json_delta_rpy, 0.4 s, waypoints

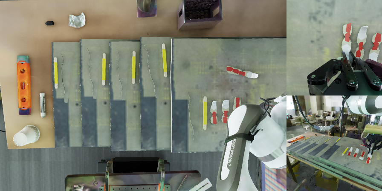R 513 -390 143, -2 -2 -100, -4 100 -2, 14. Camera 614 9 1046, -6 -1 -100, 2 -100 1

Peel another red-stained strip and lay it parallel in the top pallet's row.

{"arm": {"position": {"x": 16.0, "y": 0.3, "z": -16.0}, "rotation": {"roll": 1.3, "pitch": -0.9, "yaw": -0.9}, "grip": 0.00}}
